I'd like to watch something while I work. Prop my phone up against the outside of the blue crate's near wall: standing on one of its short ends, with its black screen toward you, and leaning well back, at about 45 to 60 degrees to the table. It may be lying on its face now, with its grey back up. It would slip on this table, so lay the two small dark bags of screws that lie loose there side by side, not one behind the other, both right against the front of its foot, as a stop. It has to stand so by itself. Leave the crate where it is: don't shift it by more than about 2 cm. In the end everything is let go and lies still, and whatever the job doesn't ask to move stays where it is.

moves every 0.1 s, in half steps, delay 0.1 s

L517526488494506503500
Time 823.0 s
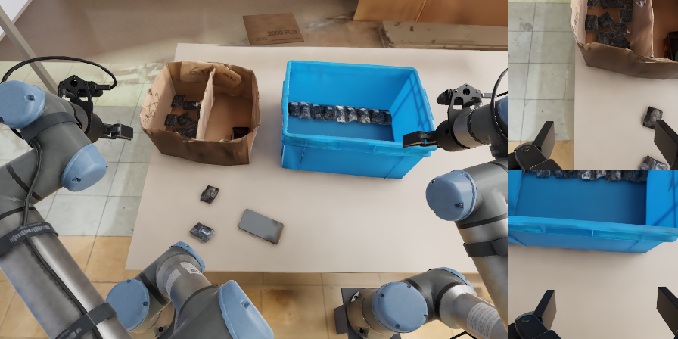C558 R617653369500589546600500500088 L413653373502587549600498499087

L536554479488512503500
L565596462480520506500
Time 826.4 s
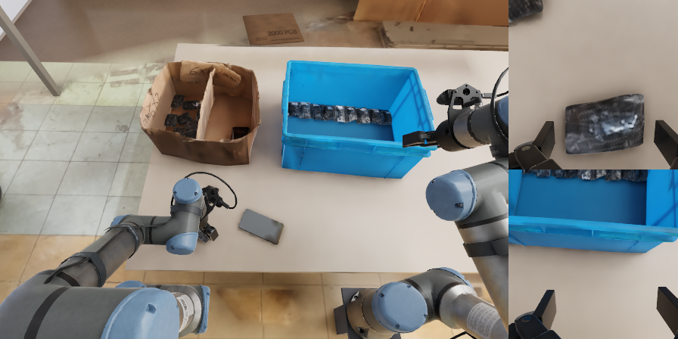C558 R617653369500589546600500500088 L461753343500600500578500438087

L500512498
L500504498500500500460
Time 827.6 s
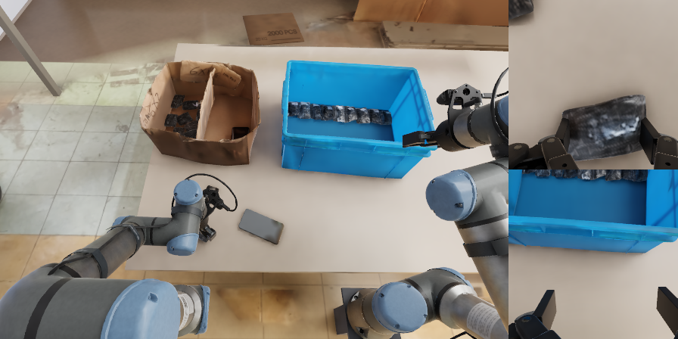C558 R617653369500589546600500500088 L461754343500600500576500436062

L500492500
L500482500
L500460502
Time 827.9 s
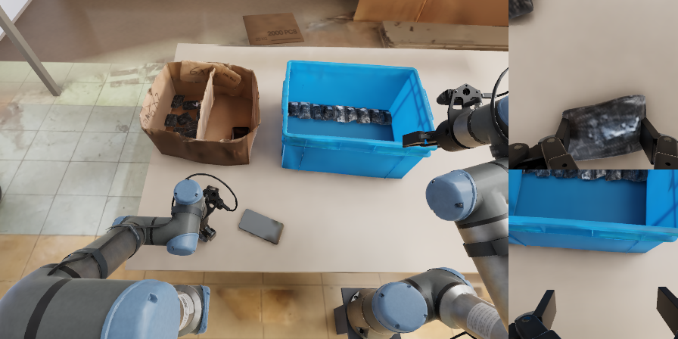C558 R617653369500589546600500500088 L461753343500600500576500436062

L500444502
L545430514502510500490
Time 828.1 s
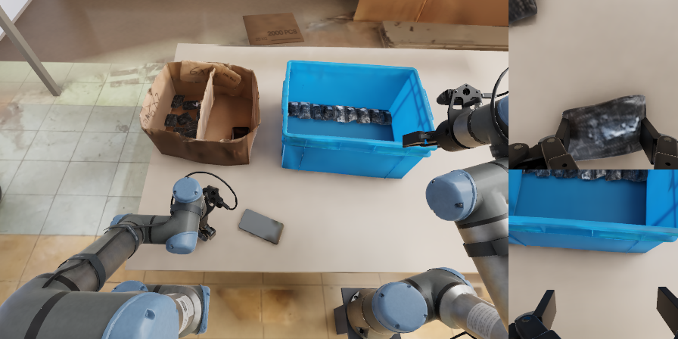C558 R617653369500589546600500500088 L461750343500600500576500436062

L591426524500520500490
L638452536500532500490
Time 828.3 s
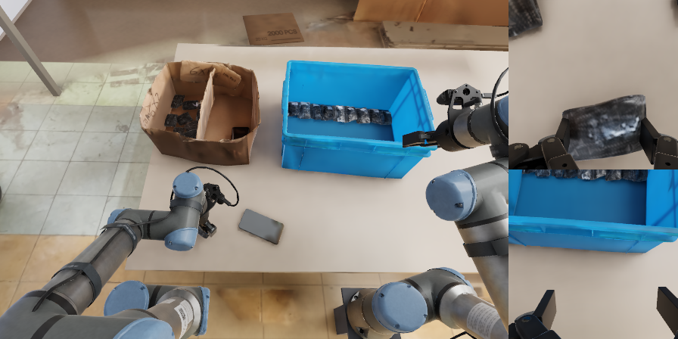C558 R617653369500589546600500500088 L465743344500600500574500433062

L648482539500534500490
L658504540500536500490
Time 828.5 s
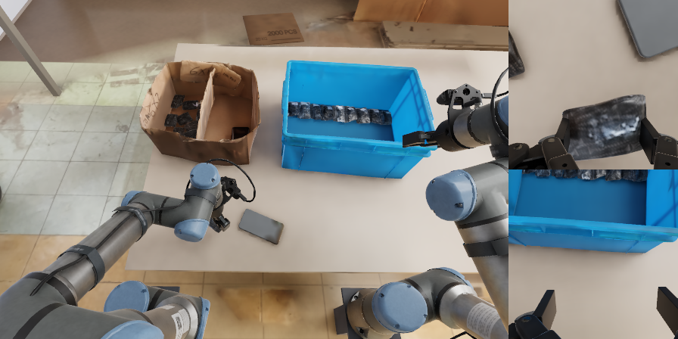C558 R617653369500589546600500500088 L478739347500600500567500426062

L658500542500536500490
L660500542500536500490
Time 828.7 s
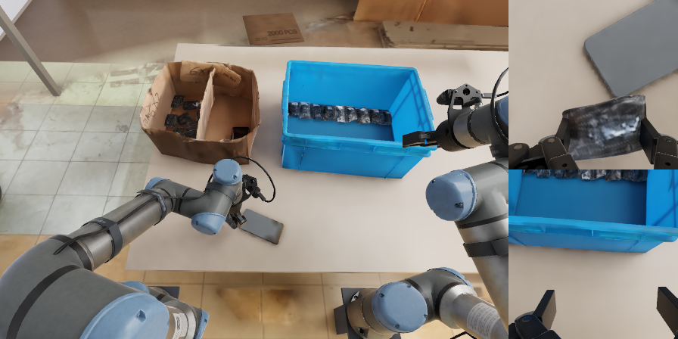C558 R617653369500589546600500500088 L492739351500600500558500419062

L658502542500536500490
L658502542500536500490
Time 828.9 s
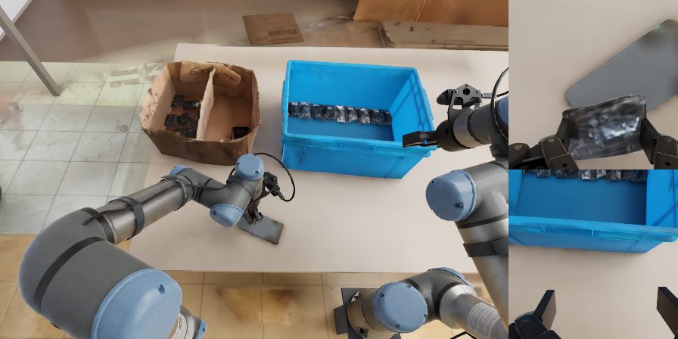C558 R617653369500589546600500500088 L507739355500600500548500413062

L658502542500538500490
L658500542500538500490
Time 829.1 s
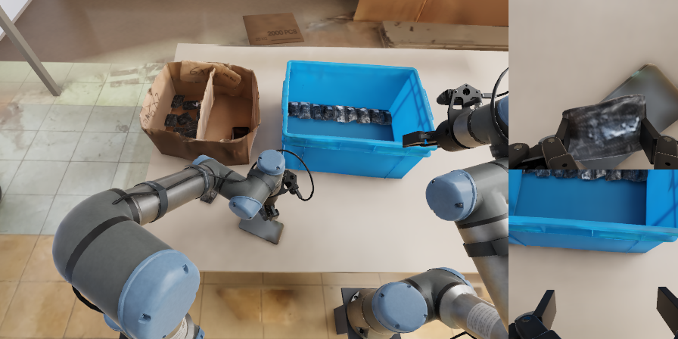C558 R617653369500589546600500500088 L521739359500600500538500408062

L658502540500536500490
L658502540500536500490
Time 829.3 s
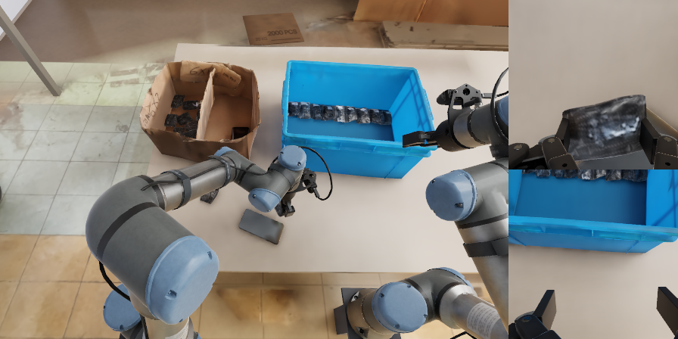C558 R617653369500589546600500500088 L536739363500600500527500404062

L658502540500536500490
L658502542500536500490
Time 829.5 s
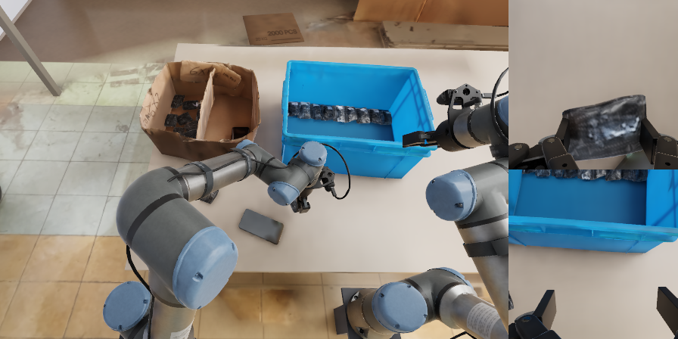C558 R617653369500589546600500500088 L550739367500600500516500401062

L658502542500536500490
L636520536500532500490
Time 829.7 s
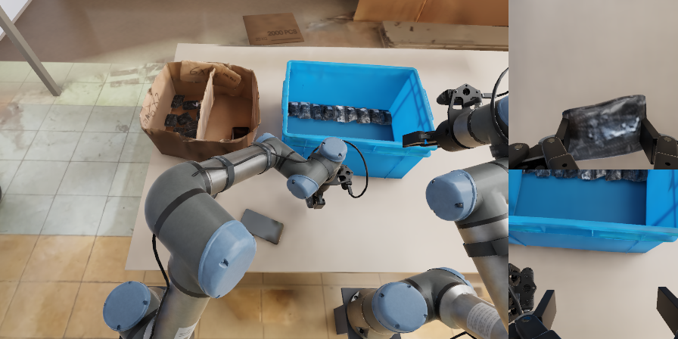C558 R617653369500589546600500500088 L565739371500600500504500400062

L611538528500526500490
L560558515498514500490
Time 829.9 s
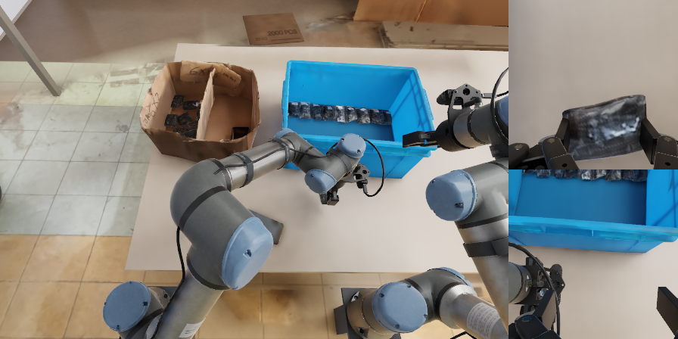C558 R617653369500589546600500500088 L577741374500600500494500400062

L527564506500506500490
L502556500
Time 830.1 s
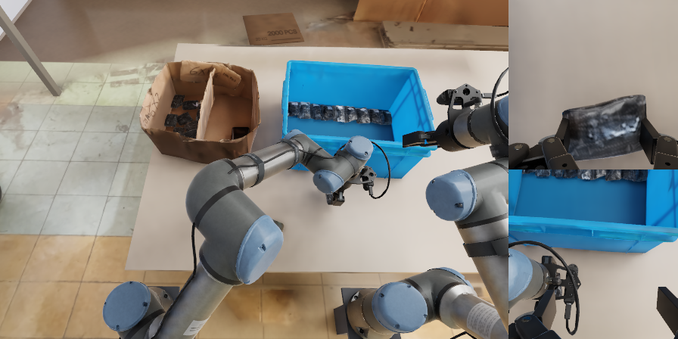C558 R617653369500589546600500500088 L583746375500600500490500401062

L500546500
L500524500498500500525
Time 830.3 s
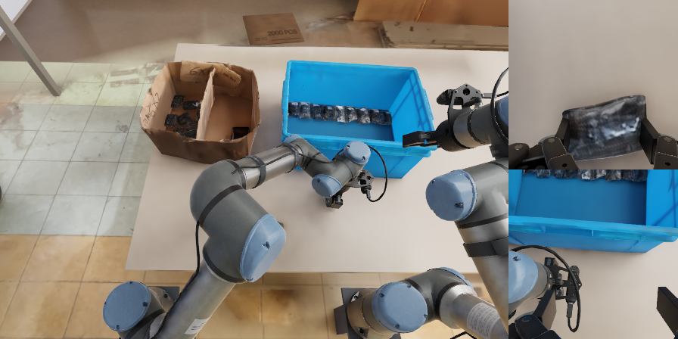C558 R617653369500589546600500500088 L583751376501600500490500401062

L498512500498500500526
L498502500500500500526
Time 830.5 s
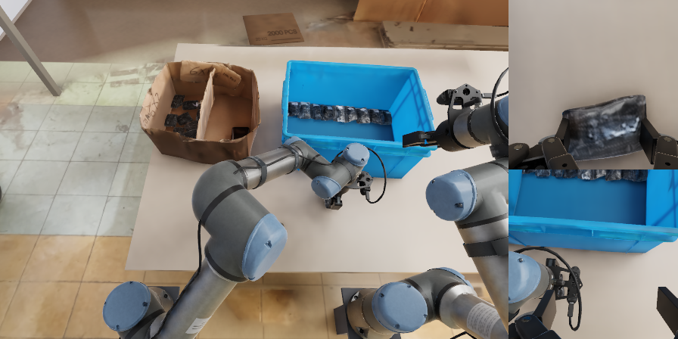C558 R617653369500589546600500500088 L583753375500600500490500401066

L498500502500500502517
L498500500500500502505
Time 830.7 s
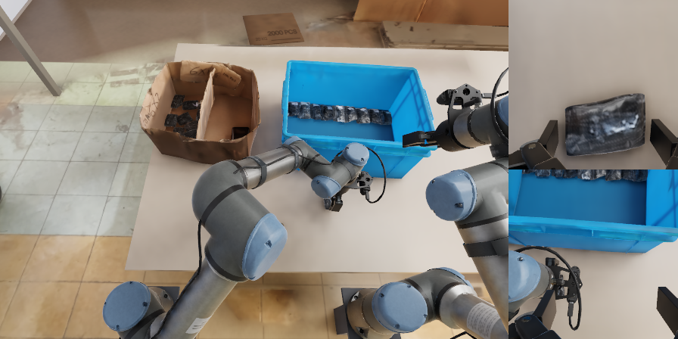C558 R617653369500589546600500500088 L583753375500600500490500401085

hold
hold
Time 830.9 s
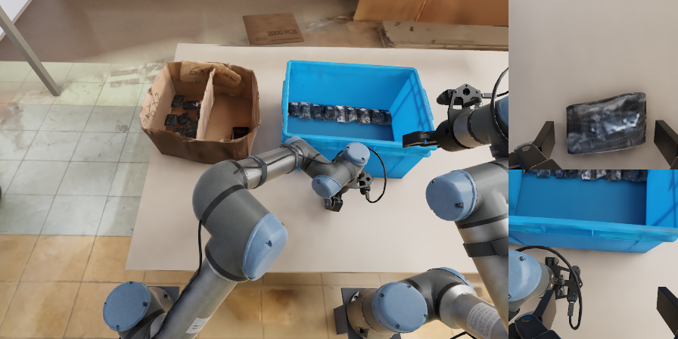C558 R617653369500589546600500500088 L583753376500600500490500401087

hold
hold
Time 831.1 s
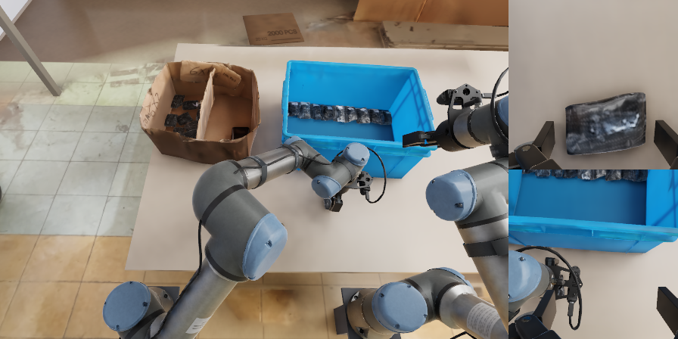C558 R617653369500589546600500500088 L583753375500600500490500401087

L500468500
L500438500
L462412503502504498500
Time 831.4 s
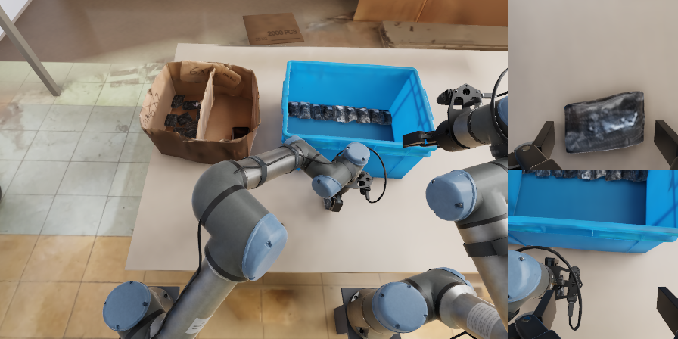C558 R617653369500589546600500500088 L583751375499600499490499401087

L422412505502508498500
L374446507500512500500
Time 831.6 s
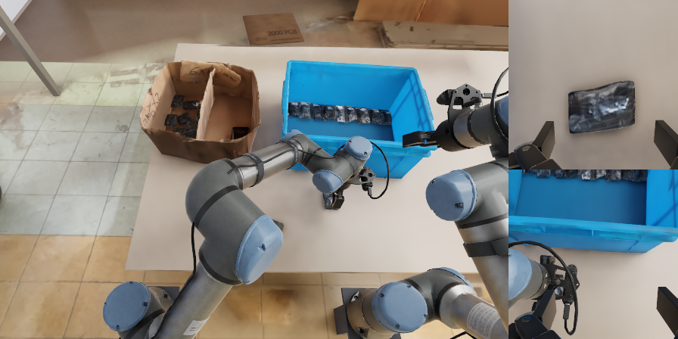C558 R617653369500589546600500500088 L579743375500600500488500401087

L358478509500512500500
L344502510500512500500
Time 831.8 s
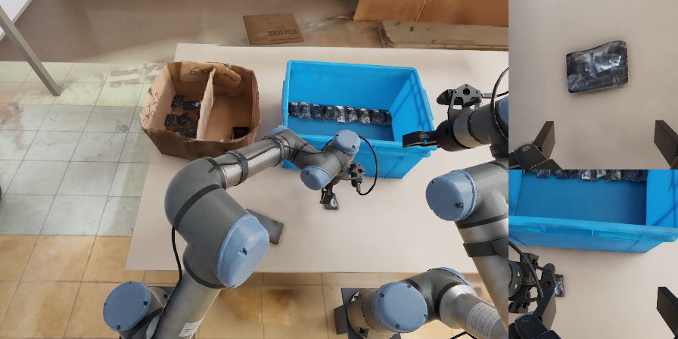C558 R617653369500589546600500500088 L568739376500600500485500401087

L344500510502514498500
L346500510500514500500
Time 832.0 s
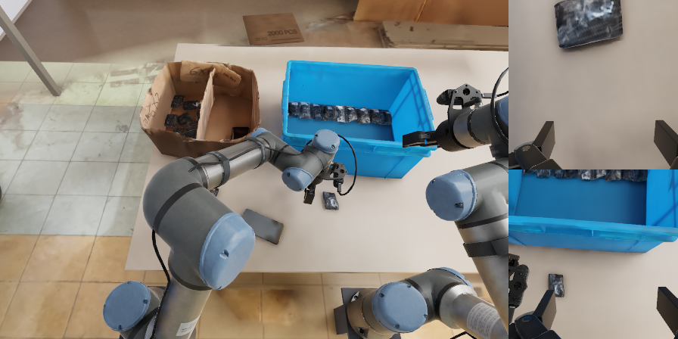C558 R617653369500589546600500500088 L553739377500600500481500402087

L344500508500514500500
L344500510500512500500
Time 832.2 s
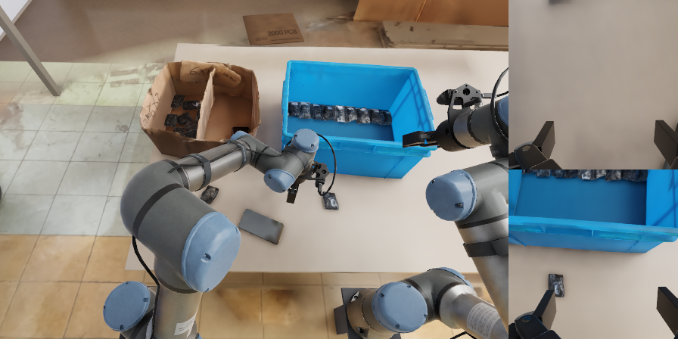C558 R617653369500589546600500500088 L539739377500600500476500403087

L344500508502514500500
L346500510500514500500
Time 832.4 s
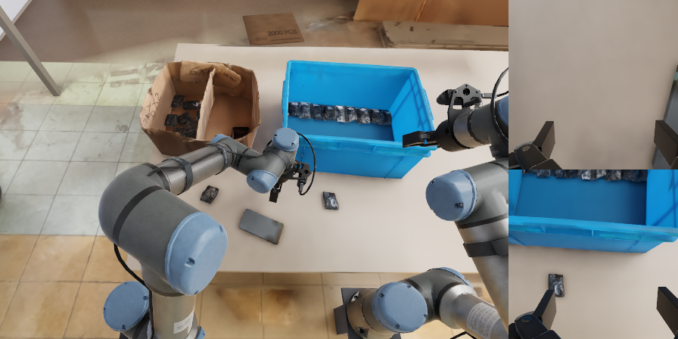C558 R617653369500589546600500500088 L525740378500600500472500404087

L346500508500514500500
L344502510500514500500
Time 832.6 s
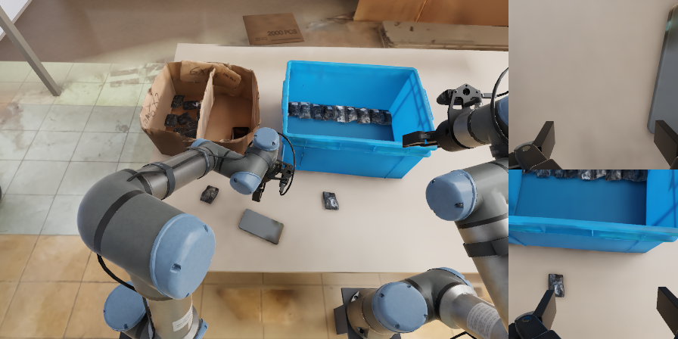C558 R617653369500589546600500500088 L511740379500600500468500405087

L344502508502514500500
L344502508502514500500
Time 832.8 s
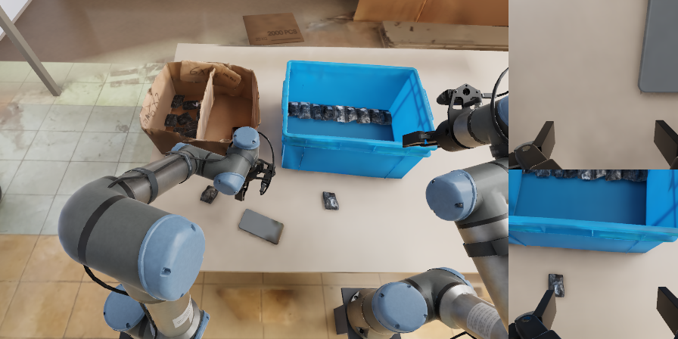C558 R617653369500589546600500500088 L497740379500600500463500407087

L344502508500512500500
L364516508500512500500
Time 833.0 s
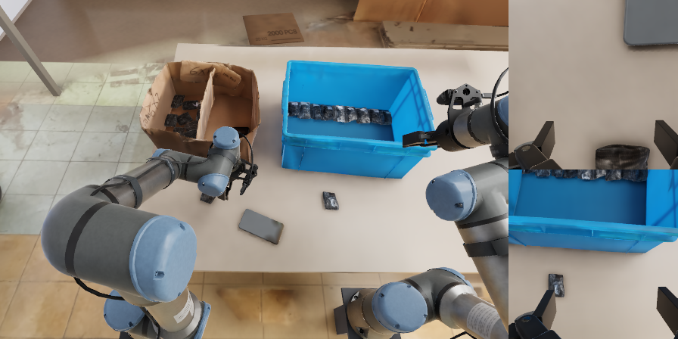C558 R617653369500589546600500500088 L482740380500600500459500409087

L382530507500510500500
L434546504500506500500
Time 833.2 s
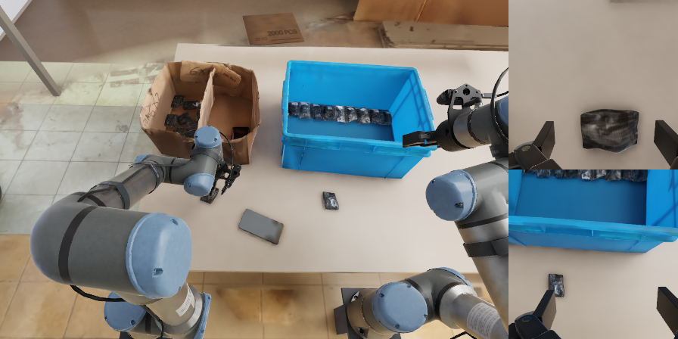C558 R617653369500589546600500500088 L470742381500600500456500410087

L470552503
L498548500
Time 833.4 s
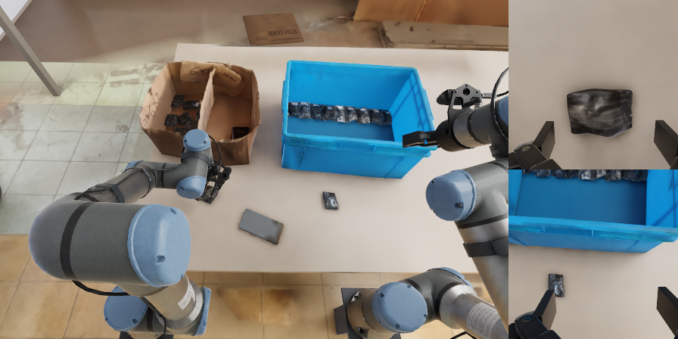C558 R617653369500589546600500500088 L464746381500600500455500411087

L498538498
L498520500
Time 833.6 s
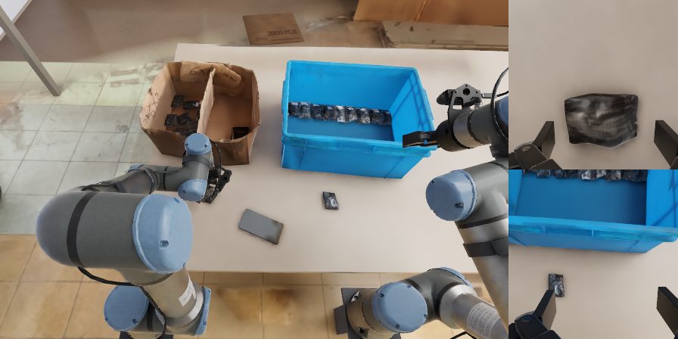C558 R617653369500589546600500500088 L464750381500600500455500411087

L500508500
hold
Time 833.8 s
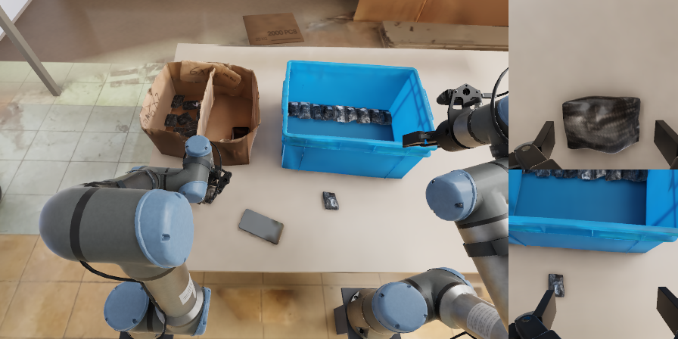C558 R617653369500589546600500500088 L464752381500600500455500411087

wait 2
L500508502
L500516504500496500500
L500518504
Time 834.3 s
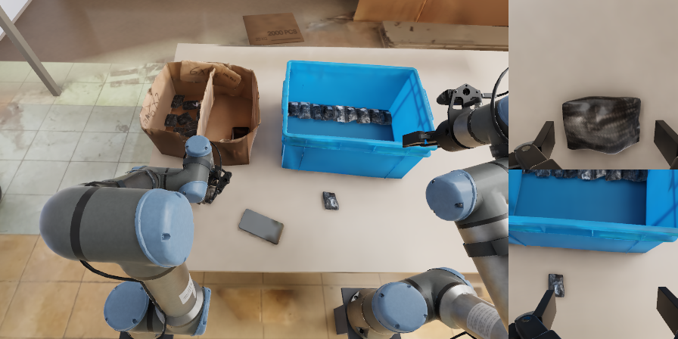C558 R617653369500589546600500500088 L464753381500600500455500411087

L500514502
L500506500500500500460
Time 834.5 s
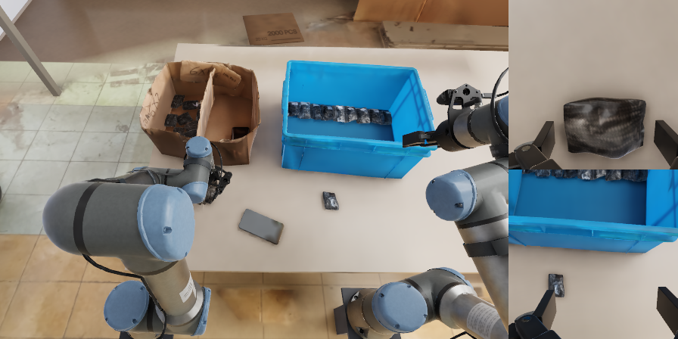C558 R617653369500589546600500500088 L464754381500600500456500410087

L500502500500500500460
L500498500500500500460
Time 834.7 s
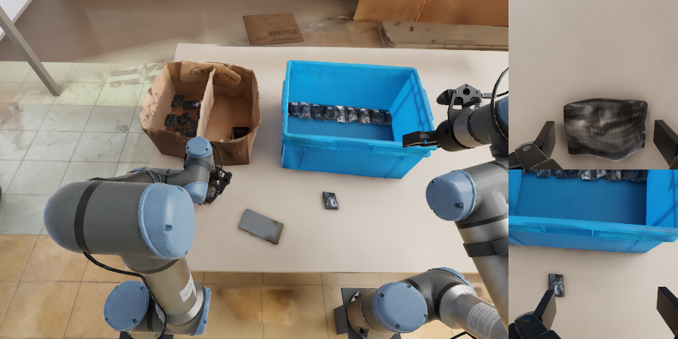C558 R617653369500589546600500500088 L464755382500600500456500410087

L500496500500500500473
L500496502500500498482
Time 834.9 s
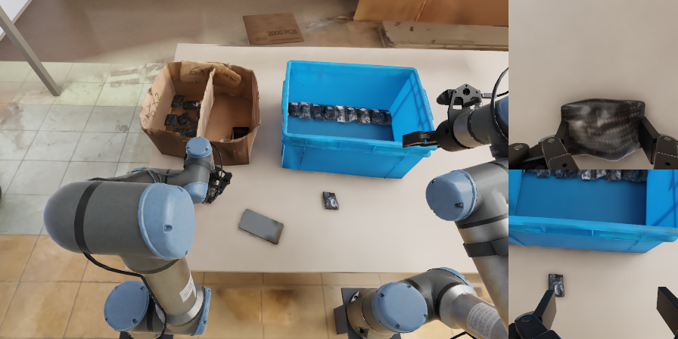C558 R617653369500589546600500500088 L464755381500600500456500410062

L500498502502500498483
L500498502502500500483
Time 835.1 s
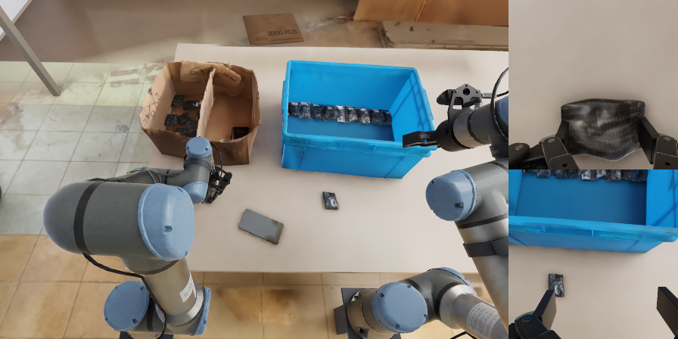C558 R617653369500589546600500500088 L464755381500600500456500410061

hold
hold
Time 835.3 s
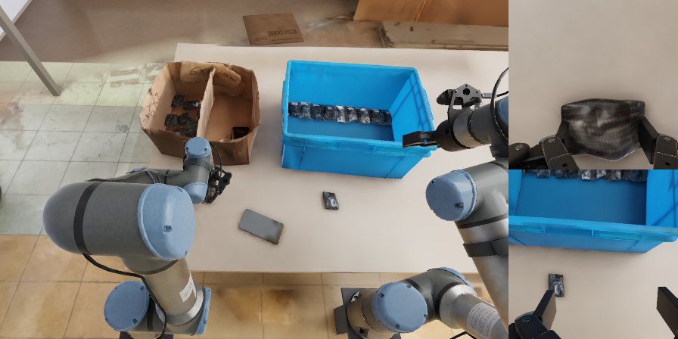C558 R617653369500589546600500500088 L464755381500600500456500410061

hold
hold
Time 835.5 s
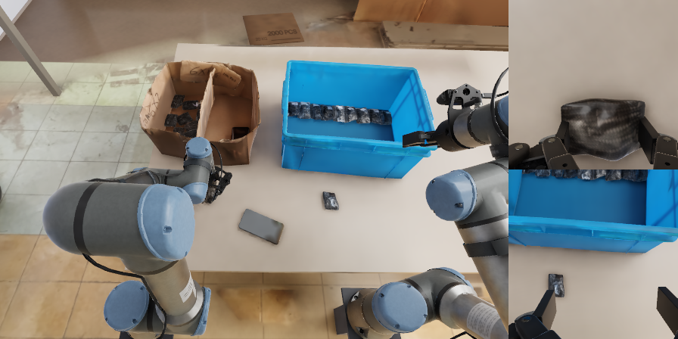C558 R617653369500589546600500500088 L464754381500600500456500410061

L500490502
L500482502
L500462500
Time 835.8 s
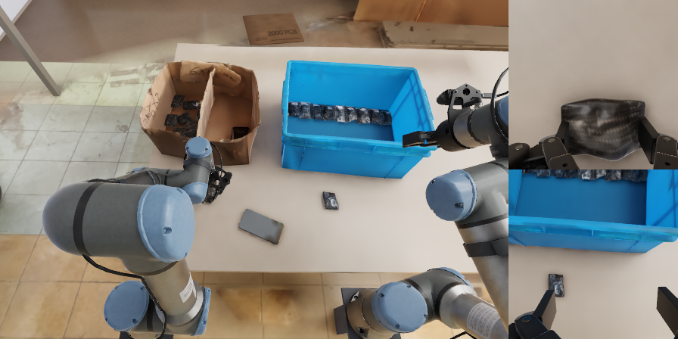C558 R617653369500589546600500500088 L464754382500600500456500410061

L500450500
L540432498500496500490
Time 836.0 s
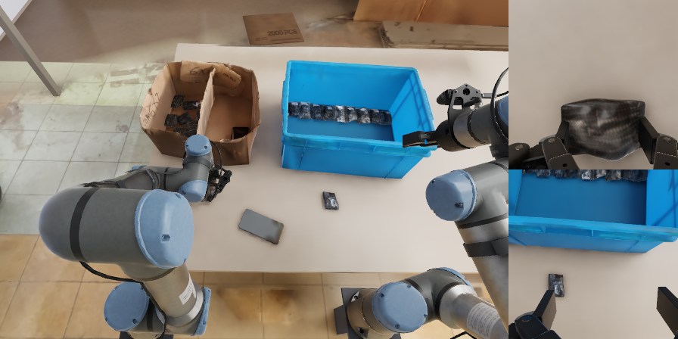C558 R617653369500589546600500500088 L464750381500600500456500410061

L582426497500492500490
L630450494500488500490
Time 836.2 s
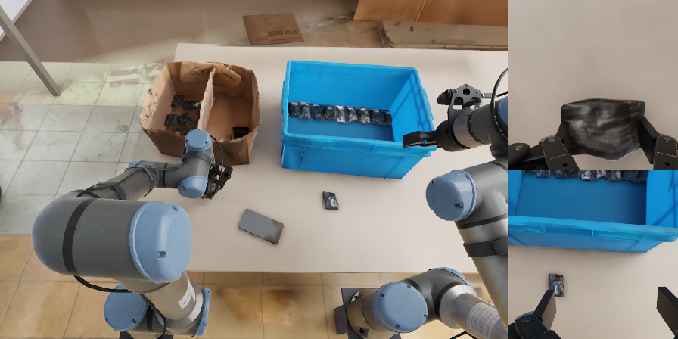C558 R617653369500589546600500500088 L468744381500600500458500409061

L646480493500486500490
L656502492498486500490
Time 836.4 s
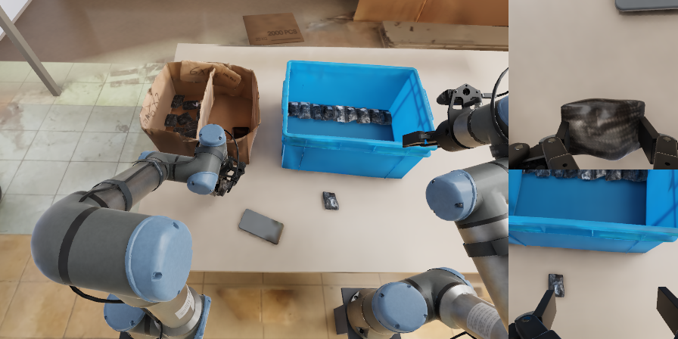C558 R617653369500589546600500500088 L480739381500600501461501408061

L656502492498486500490
L656502492500486500490
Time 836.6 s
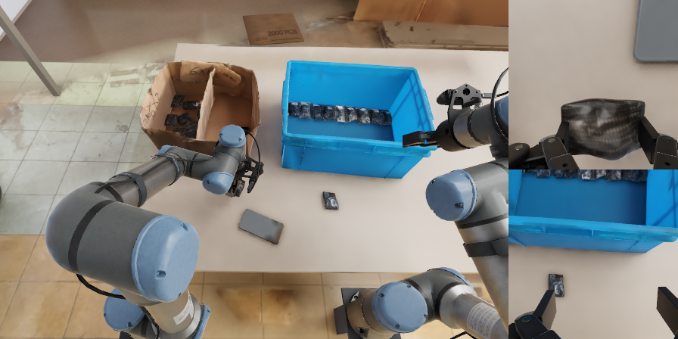C558 R617653369500589546600500500088 L494739381500600500465500406061

L656504490500484500490
L656504490500484500490
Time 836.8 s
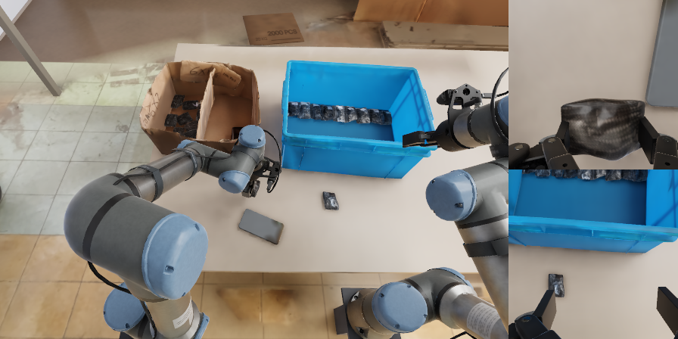C558 R617653369500589546600500500088 L508739380501600500470501405061

L656504492498484500490
L656504492500486500490
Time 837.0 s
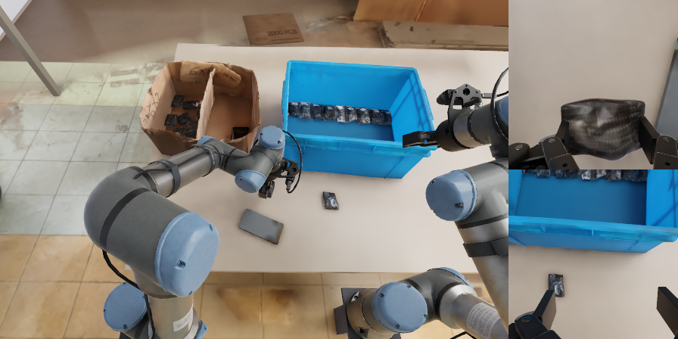C558 R617653369500589546600500500088 L523739379501600500475501403061

L656504492500486500490
L654506490500486502490
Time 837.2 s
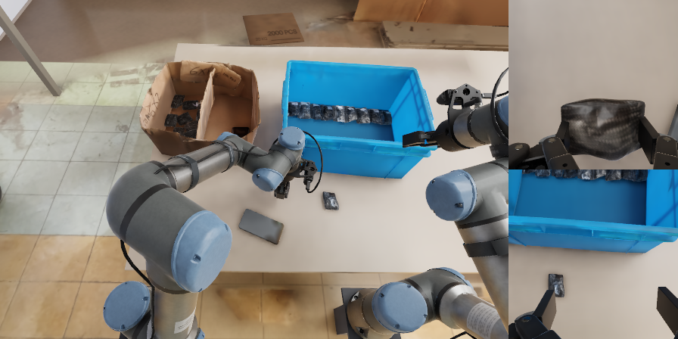C558 R617653369500589546600500500088 L533739379501600500478500402061

L654506492498484502490
L626526493498488502490
